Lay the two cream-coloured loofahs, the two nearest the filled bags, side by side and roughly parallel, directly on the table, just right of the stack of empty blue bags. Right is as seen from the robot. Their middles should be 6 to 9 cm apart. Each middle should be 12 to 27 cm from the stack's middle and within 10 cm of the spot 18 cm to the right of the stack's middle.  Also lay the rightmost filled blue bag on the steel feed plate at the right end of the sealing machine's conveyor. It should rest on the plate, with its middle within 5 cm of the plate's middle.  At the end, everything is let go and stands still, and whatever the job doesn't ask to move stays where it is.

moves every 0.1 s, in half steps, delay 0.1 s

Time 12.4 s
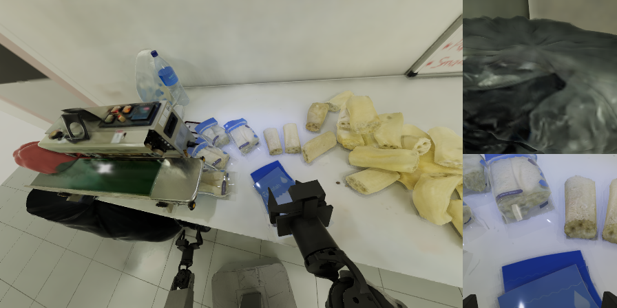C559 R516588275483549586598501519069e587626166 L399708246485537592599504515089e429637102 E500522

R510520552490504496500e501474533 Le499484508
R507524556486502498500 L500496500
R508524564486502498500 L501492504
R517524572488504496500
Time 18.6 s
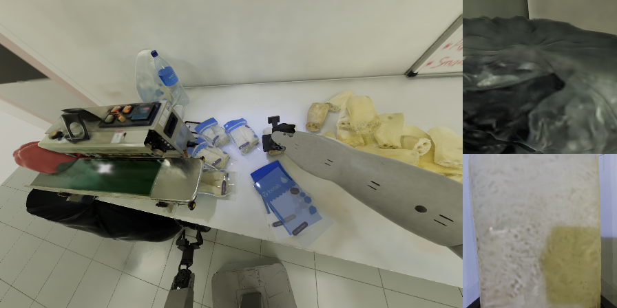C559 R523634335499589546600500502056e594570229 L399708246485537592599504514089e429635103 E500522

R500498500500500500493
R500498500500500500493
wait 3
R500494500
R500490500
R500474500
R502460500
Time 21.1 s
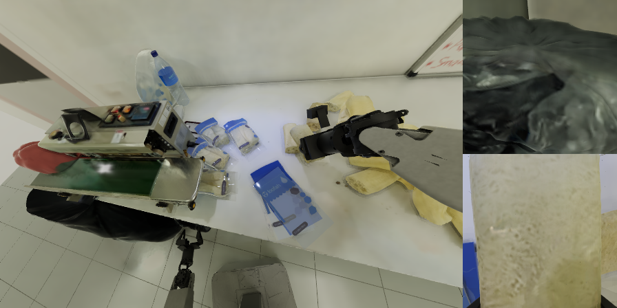C559 R547604309489589545597500524056e624546203 L399708246485537592599504514089e429635103 E500522

R549504459498490498490
R545508458498490498490
R542506452500484500490
R544508436498480502490
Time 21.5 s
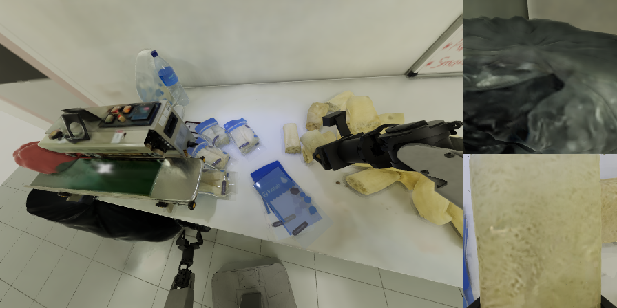C559 R554603301484588544594500534056e630544192 L399708246485537592599504514089e429635103 E500522

R547508457498492498490
R549508461498492498490
R542508450498484498490
R546510436498482500490
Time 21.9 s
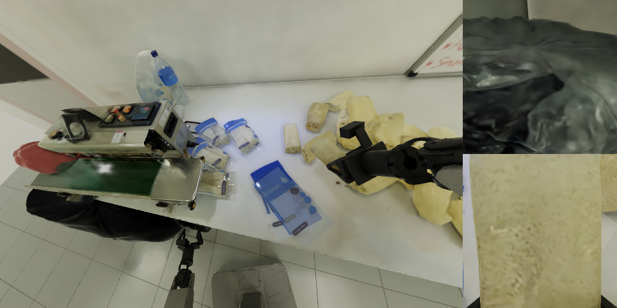C559 R562604292479588542590500544056e634542180 L399708246485537592599504514089e429635103 E500522

R543508456498492498490
R543512460498494500490
R538514453500488500490
R548520441498486500490
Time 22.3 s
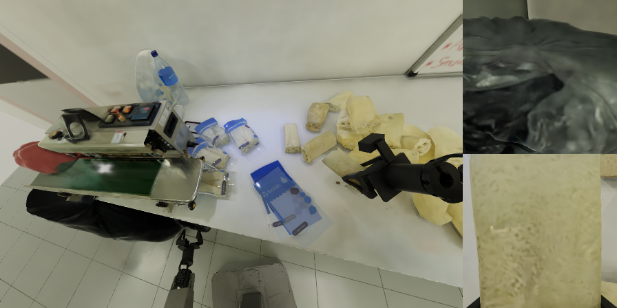C559 R569606283475588540586500552056e637539169 L399708246485537592599504514089e429635103 E500522

R558528438498492498490
R553534444500496500490
R544534450498496500490
R536546453e503468466
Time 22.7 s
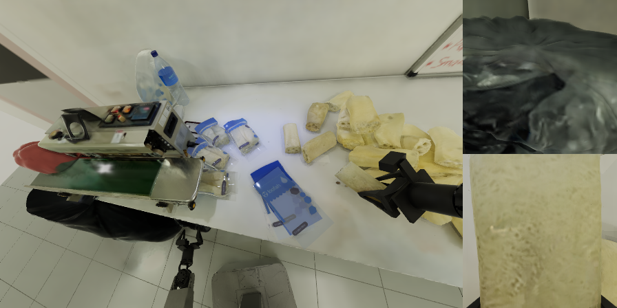C559 R579611273473588538582500557056e639536158 L399708246485537592599504514089e429635103 E500522

R532554463e501468478
R523554467e500474488
R519566467e501482496
R516564474
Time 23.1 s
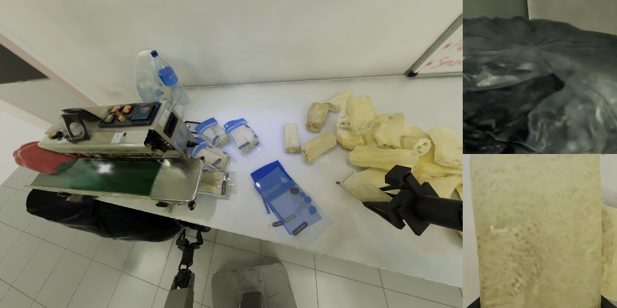C559 R582618267472588538581501559056e639533154 L399708246485537592599504514089e429635103 E500522

R510550487
R503524496
R496520499
R496522499
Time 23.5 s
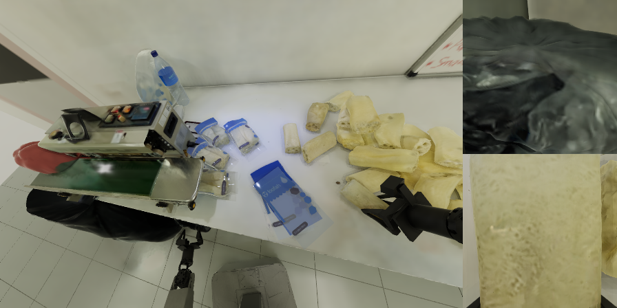C559 R585626265473589537582501558056e639533154 L399708246485537592599504514089e429635103 E500522

R498526498
R499522496
R498516500
R498516500
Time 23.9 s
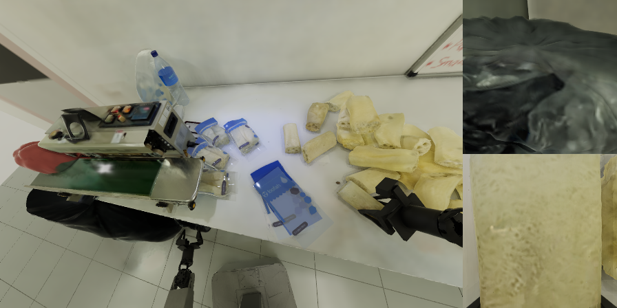C559 R585629265472589537582501558056e639534155 L399708246485537592599504514089e429635103 E500522

R498518500
R498516498
R498512498
R498508498
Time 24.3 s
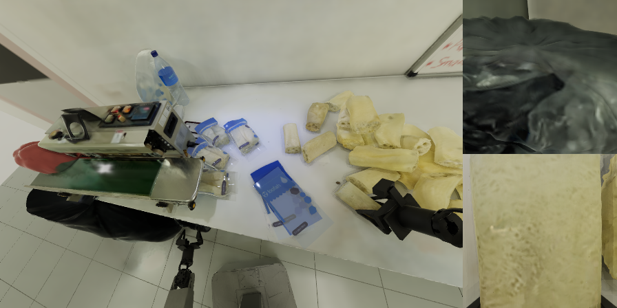C559 R585632265472589537582501558056e639534156 L399708246485537592599504514089e429635103 E500522

R498506498
R498504498
R498502500500500500514
R498502500500500500511
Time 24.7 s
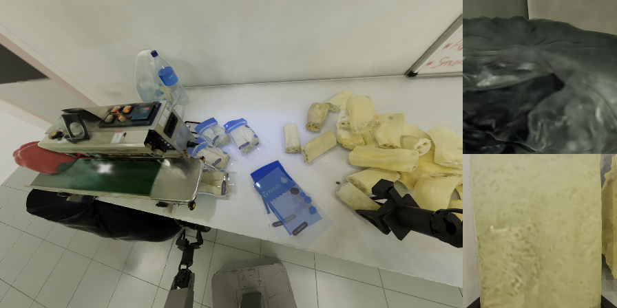C559 R585632265472589537582501558057e639534156 L399708246485537592599504514089e429635103 E500522

R498502498500500500508
hold
hold
hold
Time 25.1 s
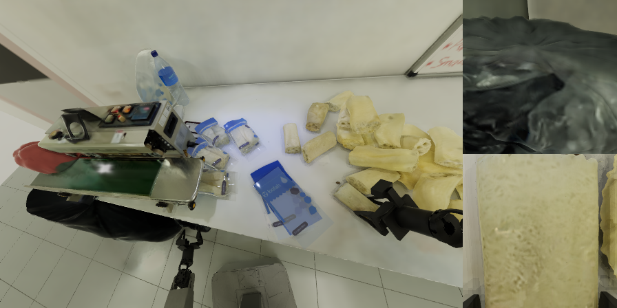C559 R585633265473589537582501558065e639534156 L399708246485537592599504514089e429635103 E500522

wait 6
R500494500
R500492500
R500478500
R500466502
R502444502
R503426505
R498416512502502500500
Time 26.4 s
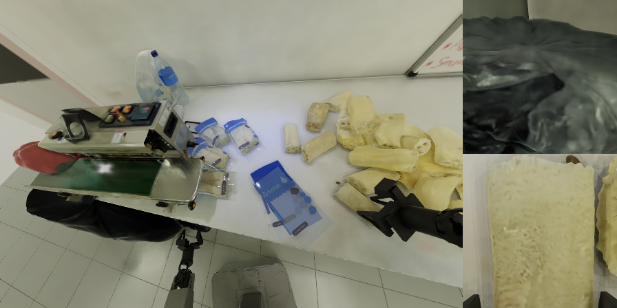C559 R584627264473589537581501558065e639533155 L399708246485537592599504514089e429635103 E500522

R493414517502506500500
R480426539502514500510e499490520
R469440558502518500510e497502544
R460472563498522500507
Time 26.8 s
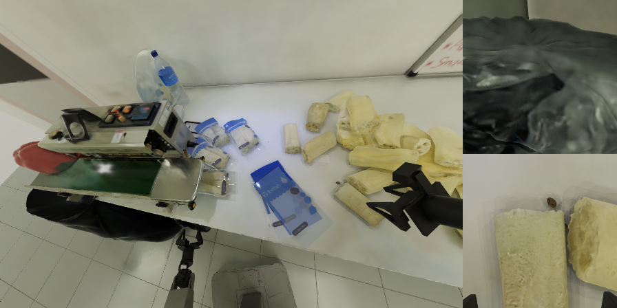C559 R583611270476588541585499552071e639532154 L399708246485537592599504514089e429635103 E500522

R448498561495520503500
R450498563497518504500
R455488570502518500500
R457488570502520500500
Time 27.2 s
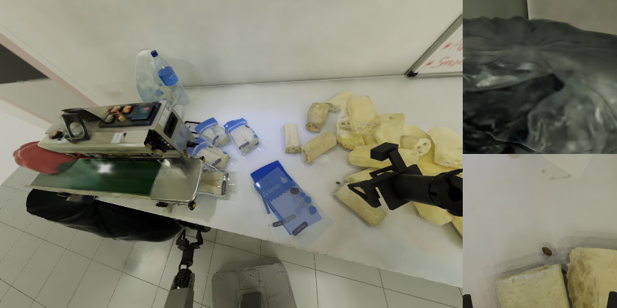C559 R576611282483589542593500538075e638537167 L399708246486537592599504514089e429635103 E500522

R451490569502520502500
R462492549502512502500
R464490551502512502500
R467490560502518502500
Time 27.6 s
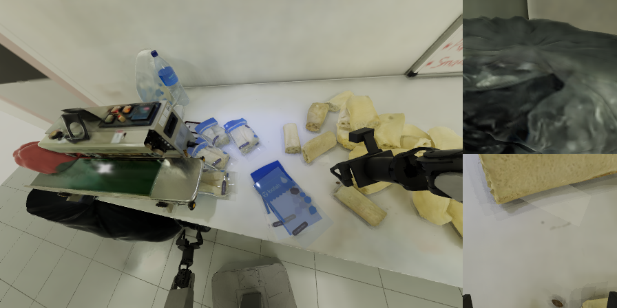C559 R569611293488589544597500526075e634544181 L399708246485537592599504514089e429635103 E500522

R464488573502522500500
R458488550502512502500
R458490550502510502500
R461492557502516502500
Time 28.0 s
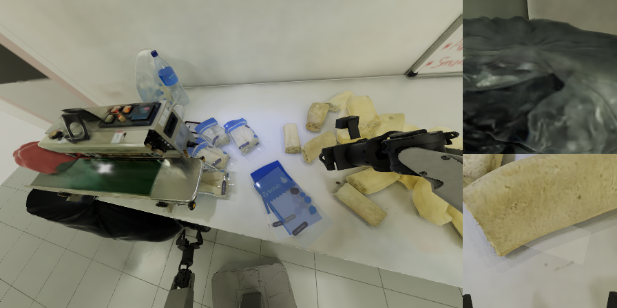C559 R564610303495589546599499514075e629549192 L399708246485537592599504514089e429635103 E500522

R464488573504522501500
R458490550501512504500
R456496548501508504500
R461502557502512502500
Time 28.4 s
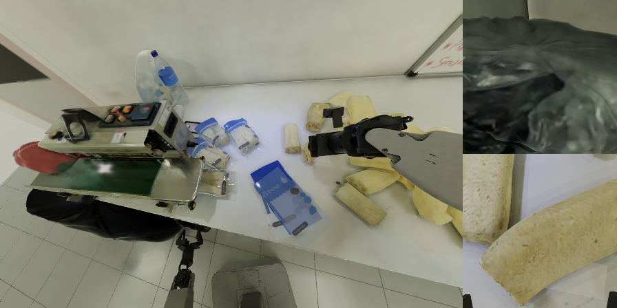C559 R558611314499588547600499502075e623553203 L399708246485537592599504514089e429635103 E500522

R467502572502516500500
R464498547502508502500
R463504541
R469510544502502502500
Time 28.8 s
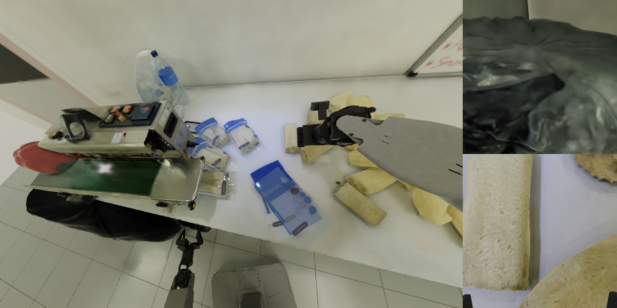C559 R552613324503588547600500495075e615557213 L399708246485537592599504514089e429635103 E500522

R478512547500506500500
R474508538
R473506530
R480506525e482486524
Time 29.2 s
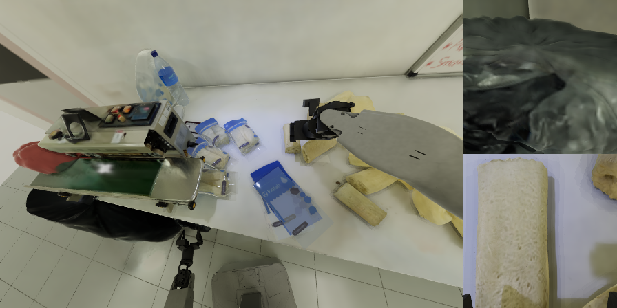C559 R549615331504588547600500491075e610559219 L399708246485537592599504515089e429635103 E500522

R489506520e487482520
R493492521
R490484523
R489492519
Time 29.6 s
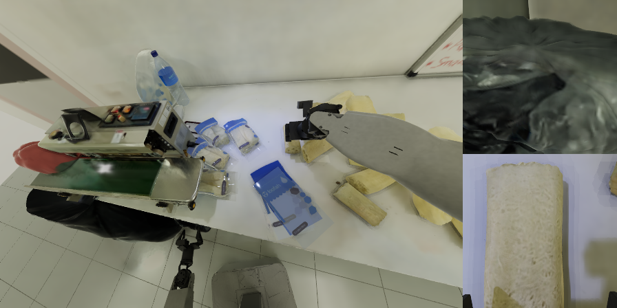C559 R547619334505588546600499492075e607558222 L399708246485537592599504514089e429635103 E500522

R488496510
R490498511
R492498511e494486511
R494498509e496484510
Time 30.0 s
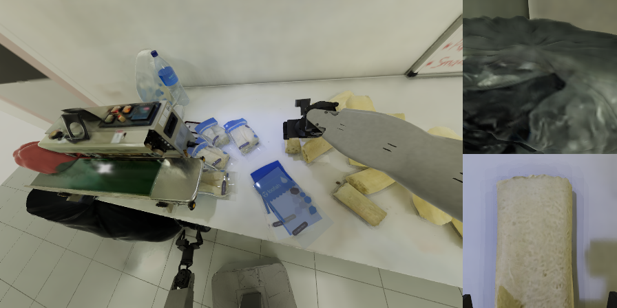C559 R545619336504588547600499492075e606558223 L399708246485537592599504515089e429635103 E500522

R497488508
R495482507
R497486506
R497492504
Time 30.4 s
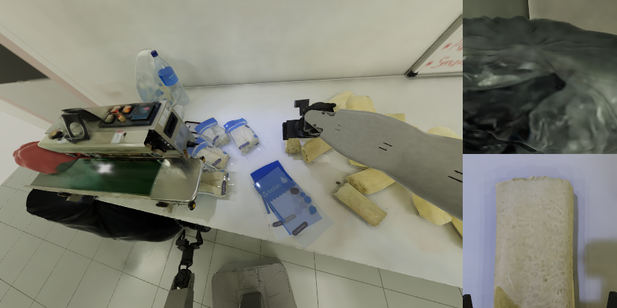C559 R545620337505588547600499492075e605557224 L399708246485537592599504515089e429635103 E500522

R497492504
R500494502
R498494502
R498496500
hold
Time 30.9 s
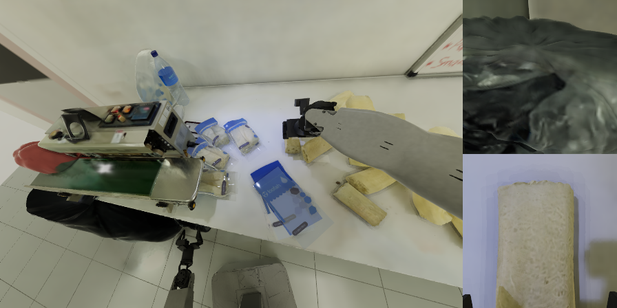C559 R545619337505588547600499492075e605557225 L399708246485537592599504514089e429635103 E500522

hold
R499500504498502500500
R499502508
R497510520489502502500
R496520528482504501500
R496528536482504501500
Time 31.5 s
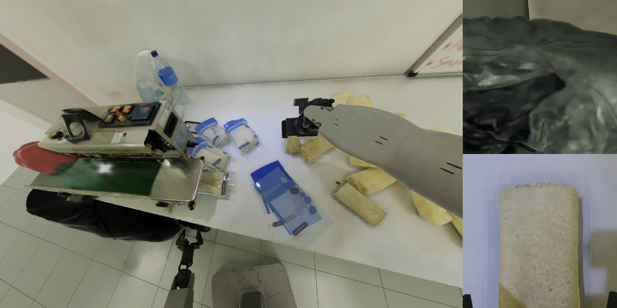C559 R545621339504590542600500490075e602558227 L399708246485537592599504514089e429635103 E500522

R489530533486502502500
R491524519490500500500
R494522509e481492515
R499526504e491492509
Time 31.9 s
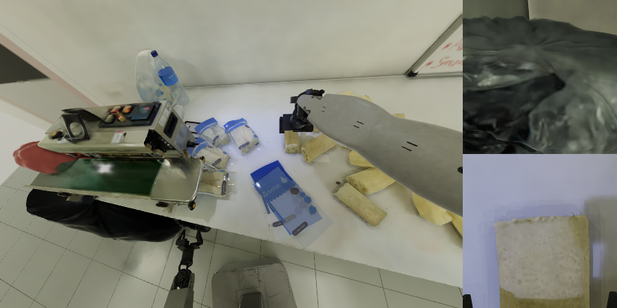C559 R544626345504594535599500488075e594559233 L399708246485537592599504514089e429635103 E500522

R503522507498502500500
R507512507
R504516503
R500518500
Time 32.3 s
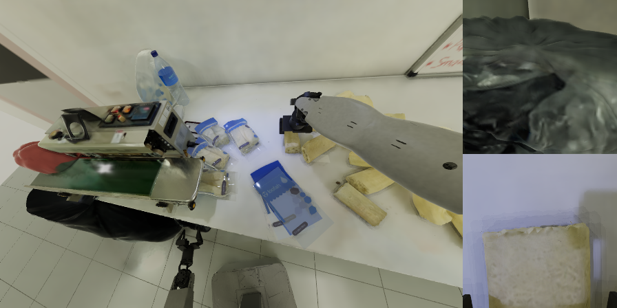C559 R545629346504594534599500487075e593558234 L399708246485537592599504514089e429635103 E500522

R498520500
R500520500
R504518501
R504516499
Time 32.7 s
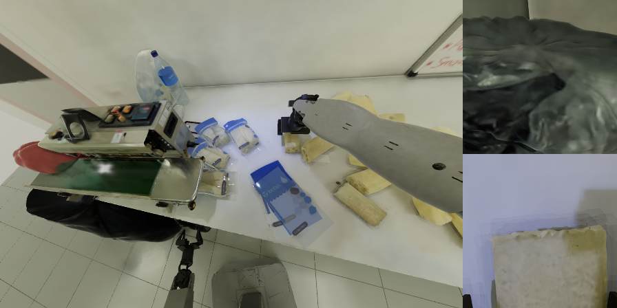C559 R544631347503594534599501488075e592559235 L399708246485537592599504514089e429635103 E500522

R502510498500500498493
R502506498500500498493
R503504496498498500486
R503504496498498500486
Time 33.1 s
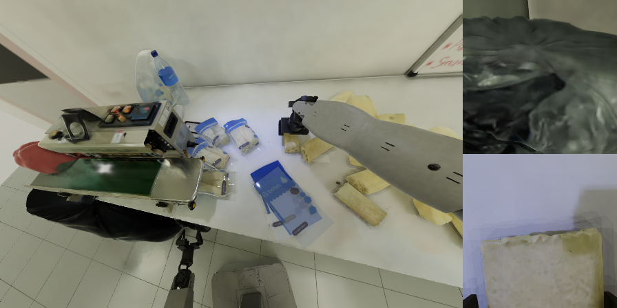C559 R544632347504594534599501487066e591560235 L399708246485537592599504514089e429635103 E500522

R503504496498500498486
R503504496500500498486
R502504498500500500486
R504502499500500500486
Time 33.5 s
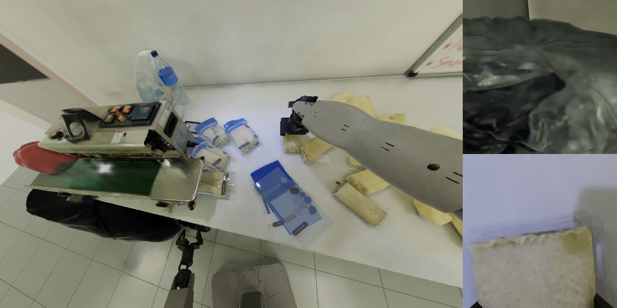C559 R544632347504594534599501488052e591560235 L399708246485537592599504514089e429635103 E500522

R503502496498500500493
R501502496498500500493
R500502498500500500493
hold
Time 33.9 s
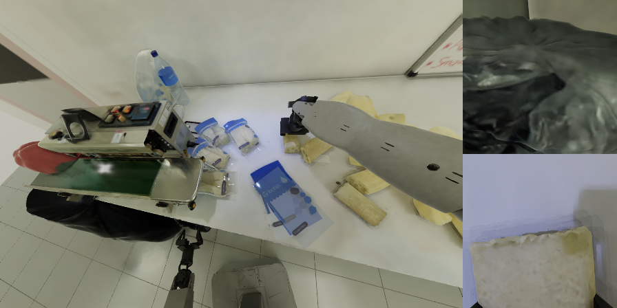C559 R544632347504594534599500488052e591560235 L399708246485537592599504514089e429635103 E500522

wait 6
R500500500
R497498504
R497496506
R494488509
R490480515
R483456518
R477434519
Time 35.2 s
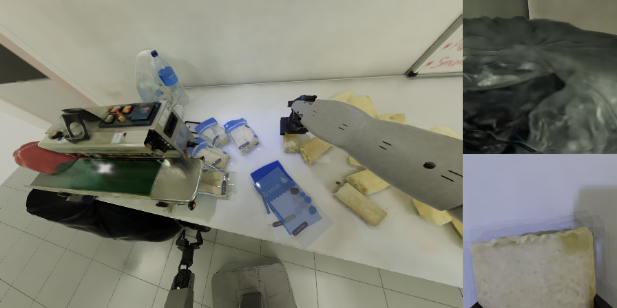C559 R544632348504594533599500488052e590560236 L399708246485537592599504514089e429635103 E500522

R475402516
R479376517
R484368498506498503490
R497376477506498503490
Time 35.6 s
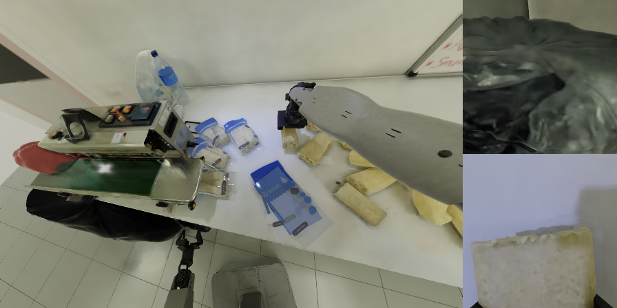C559 R539620348505595532599499488052e590555236 L399708246485537592599504514089e429635103 E500522

R517410454504494503490
R529432444502492500490 L500494500
R531450446502494500490 L501490504
R527460444502490500490 L501494504
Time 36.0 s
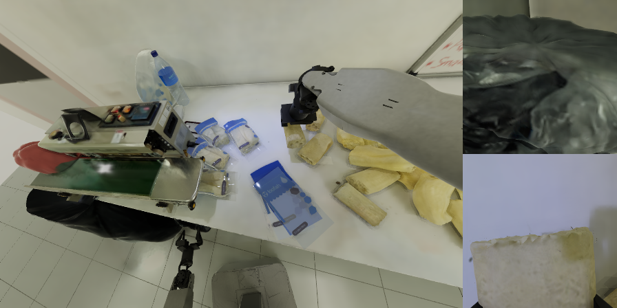C559 R540607338502594533600500494052e599548231 L399709246485537592599504515089e429632105 E500522

R524468439502484500490
R527476433502480500490 L501504496
R525478459504488501490e542464462 L500504498
R525480459504488501490e540462462
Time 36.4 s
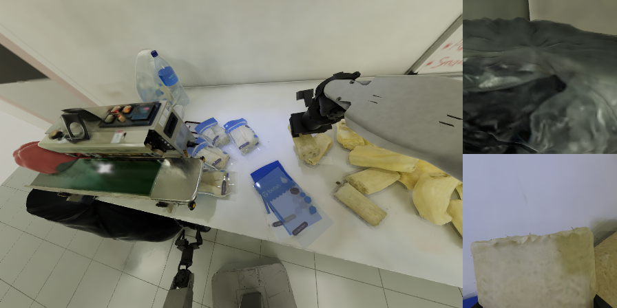C559 R545606325498595532600500505052e610545222 L399708246485537592599504515089e429631106 E500522

R524472453504482501490
R515460444506474503490
R524468465506486501490
R528480462504486501490
